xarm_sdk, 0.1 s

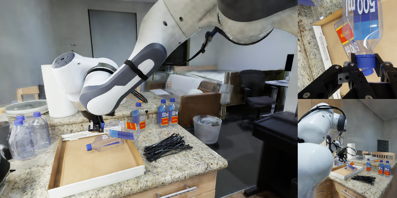R 680 330 150, 46 -31 -83, -77 33 -55, 32. Camera 10 431 438, 87 -43 -25, -44 -90 -1
arm.set_servo_cartesian([680.5, 329.6, 150.1, -146.4, -5.1, -116.4])
arm.set_gripper_position(307)

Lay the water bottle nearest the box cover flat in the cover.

arm.set_servo_cartesian([678.2, 360.6, 133.2, -149.3, -16.8, -109.8])
arm.set_gripper_position(0)
